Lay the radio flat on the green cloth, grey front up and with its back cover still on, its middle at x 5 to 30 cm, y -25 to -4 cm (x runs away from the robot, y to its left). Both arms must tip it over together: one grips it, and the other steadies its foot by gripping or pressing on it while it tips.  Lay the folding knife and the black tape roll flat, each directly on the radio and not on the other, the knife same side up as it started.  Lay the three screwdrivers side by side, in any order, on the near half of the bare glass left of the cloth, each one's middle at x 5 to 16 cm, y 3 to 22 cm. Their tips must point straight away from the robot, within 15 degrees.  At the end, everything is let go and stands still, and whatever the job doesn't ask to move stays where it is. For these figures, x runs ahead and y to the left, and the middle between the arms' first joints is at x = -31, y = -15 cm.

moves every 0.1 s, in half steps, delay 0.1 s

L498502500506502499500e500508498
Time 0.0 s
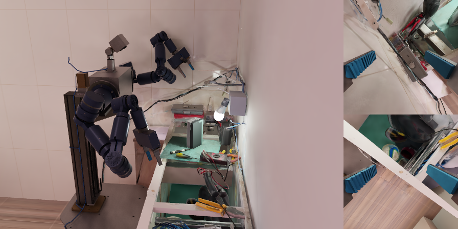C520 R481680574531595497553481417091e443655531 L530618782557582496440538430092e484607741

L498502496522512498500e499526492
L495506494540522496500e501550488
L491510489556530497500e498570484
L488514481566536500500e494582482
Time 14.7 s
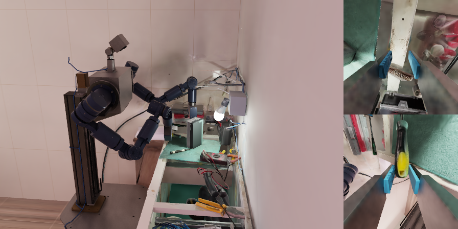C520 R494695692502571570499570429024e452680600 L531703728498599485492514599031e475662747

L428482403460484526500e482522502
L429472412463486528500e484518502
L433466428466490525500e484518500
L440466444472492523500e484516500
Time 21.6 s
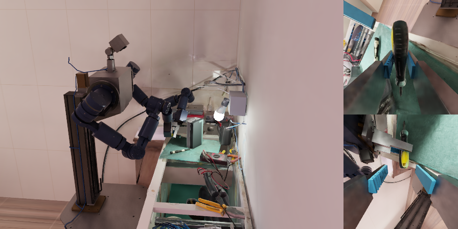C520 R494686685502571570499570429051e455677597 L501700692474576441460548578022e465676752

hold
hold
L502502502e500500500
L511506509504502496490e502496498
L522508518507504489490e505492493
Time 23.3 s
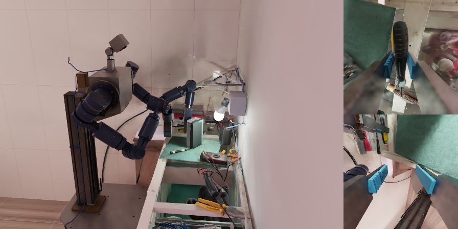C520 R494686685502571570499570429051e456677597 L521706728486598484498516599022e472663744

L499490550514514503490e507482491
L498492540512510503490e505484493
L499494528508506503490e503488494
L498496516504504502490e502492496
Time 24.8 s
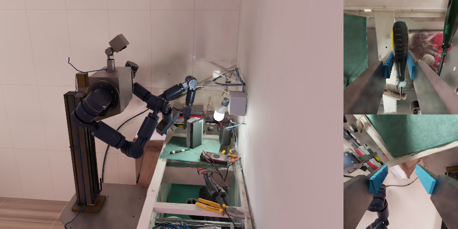C520 R494685685503571570431552450051e452679604 L521704739483599497509504600022e473659742

R500500502504562562500e495502513
R498500502502562562500e499500506
R500500500502562560500
R500500500502562560500
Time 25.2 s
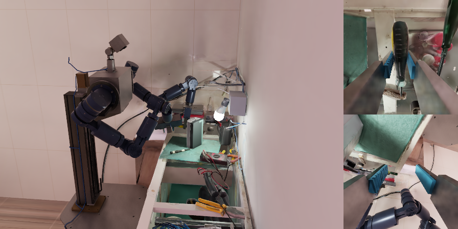C520 R494685685503571570400509495051e450680608 L521704739483599497509504600022e473659742

R498500500502562562500
R498498502504562562500e498500504
R498500502504562560500e501500494
R500502498502562560500
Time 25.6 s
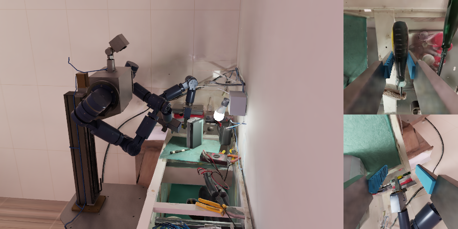C520 R494685685503571570418461543051e448680613 L521704739483599497509504600022e473659742

R500500500501532532500
Re504498496
hold
hold
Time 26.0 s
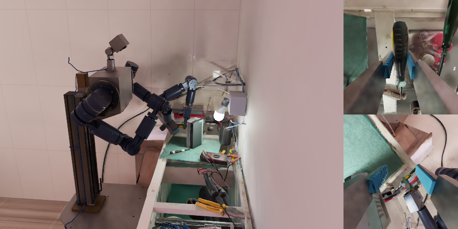C520 R494686685503571570438446557051e447680614 L521704739483599497509504600022e473659742

R500502496496502500500e504498498
R502512482484506498500e515494487
R506522463469510493500e525488471
R509530447459514490500e535482462
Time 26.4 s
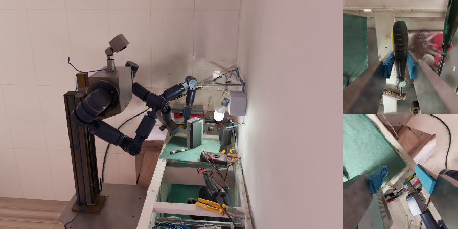C520 R494687683505577564440452563051e450679612 L521704739483599497509504600022e473659742

R514536434455518488500e538478456
R517536424452522485500e538476454
R516534420456524482500e534476456
R517528424462522482500e528478461
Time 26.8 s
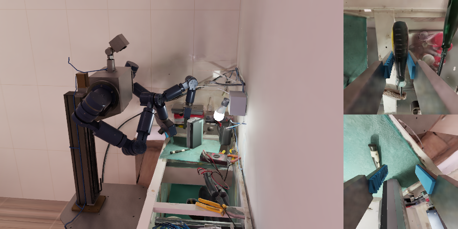C520 R497696666523593528450487586050e458674603 L521704739483599497509504600022e473659742

R514520438470516485500e521480472
R508512463483510492500e512488483
R503504486494504497500e505494493
hold
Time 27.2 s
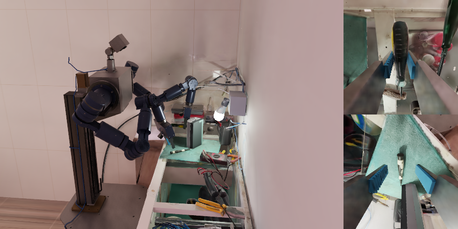C520 R499699657532594512457503590050e461671598 L521704739483599497509504600022e473659742

hold
hold
hold
R504510500500500500486 L500504500
R506518501500500500486 L500508500
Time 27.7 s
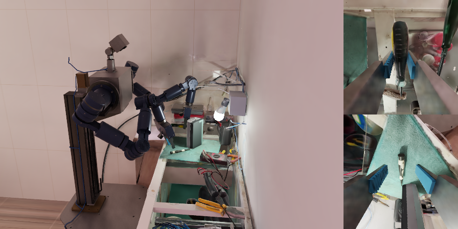C520 R500699657533594512457503590041e461671598 L521704739483599497509504600022e473659742

R504516502 L500508500
R504514500 L500508500
R504512500 L500508500
R502512502 L500508500
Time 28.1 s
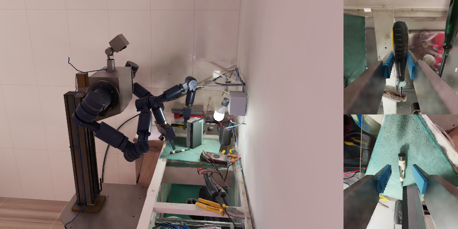C520 R501702657533594512457503590037e460672596 L520705739483599497509504600022e473659742

R502512502 L500508500
R504510500 L500506500
R504510500 L500504500
R502510500 L500504500
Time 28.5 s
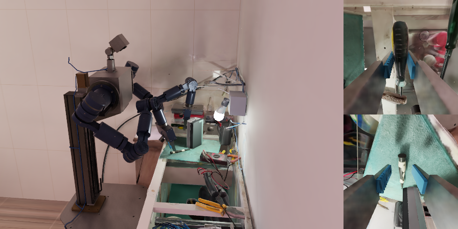C520 R502704657533594512457503590037e460672596 L520706739483599497509504599022e472660742

R500508500 L500506500
R500506502 L500506500
R502506502
R502506500 L500502500
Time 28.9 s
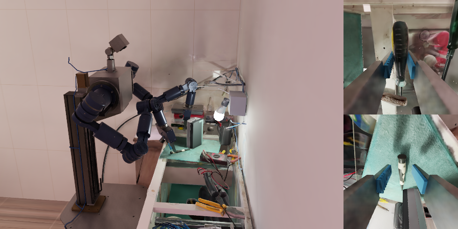C520 R502705658533594512457503590037e459673595 L520707739483599497509504599022e472660742

R500504500
R500504500 L500504500
R502506502 L500504500
R502506502
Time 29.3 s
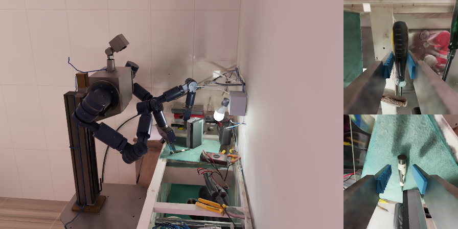C520 R502707658533594512457503590037e459673595 L520708739483599497509504599022e472660742

R500504500 L500502500
R500504500 L500504500
R502504500
R502504500 L500504500
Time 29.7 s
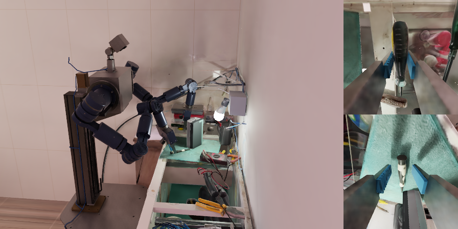C520 R502708658533594512457503590037e459674595 L520708739483599497509504599022e472661742

R500506500
R500506500
R500504502 L500502500
hold
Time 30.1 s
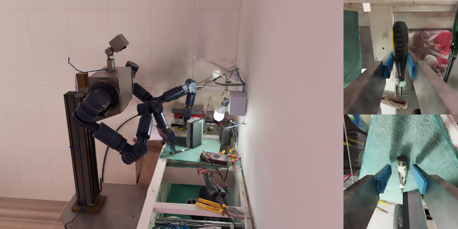C520 R503709658533594512457503590037e459674595 L520709739483599497509504599022e471661742

hold
hold
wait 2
R500500500500500500462 L500502500500500500514
R500500500500500500462 L500502500500500500513
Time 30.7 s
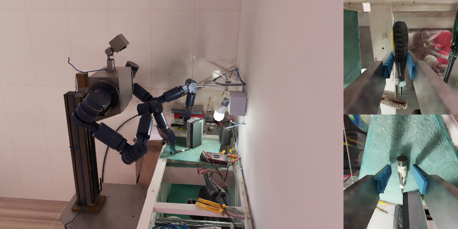C520 R503709658533594512457503590028e459674595 L520709739483599497509504599025e471661742

R500500500500500500481 L500500500500500500507
R500500500500500500485
R500502500500500500485
R500500500500500500485
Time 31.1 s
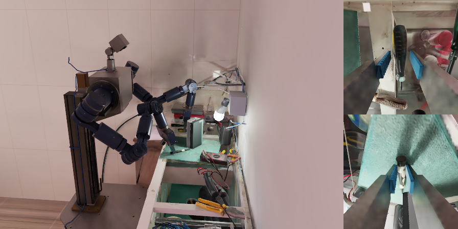C520 R503709658533594512457503590015e459674595 L520709739483599497509504599036e471661742

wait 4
R498490498 L500496500
R496478496 L500492500
R494476497 L500488500
R494474499 L500488500
R494474499 L500486500
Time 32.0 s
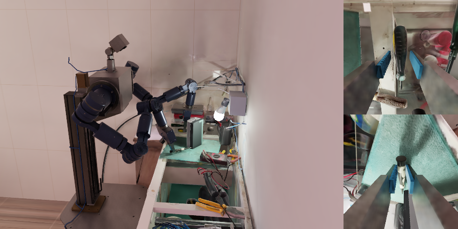C520 R502705657533594511457504590015e459673595 L520708739483599497509505599036e472661742

R496474498 L500486500
R494474499 L502486500
R494474497 L502486500
R494476497 L500486500
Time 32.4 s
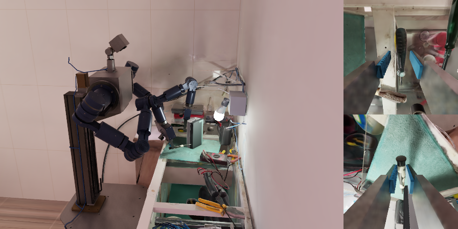C520 R500700656533594511457504590015e461671597 L520705739483599497509505600036e473659742

R494476499 L500486500
R496474498e516480500 L500486500
R496474498e518478498 L500486500
R494474497 L500486500
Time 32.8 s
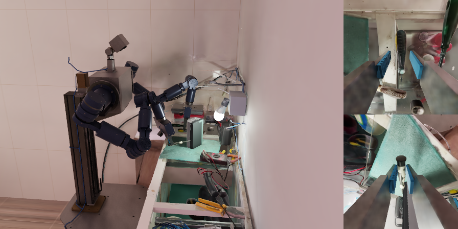C520 R499694656533594512457504590015e463668598 L520702739483599497508505600036e473658742

R494474497 L500486500
R498486498 L500492500
R500496500
hold
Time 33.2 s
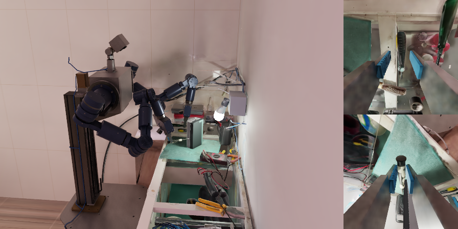C520 R498690655533594511457504590015e464667599 L520700739483599497508505600036e474657742

hold
R478508522509496509490e493510507
R436516563527488526490e475530516
R428512567529488527490e472532519
R465504532513494513490e487514509
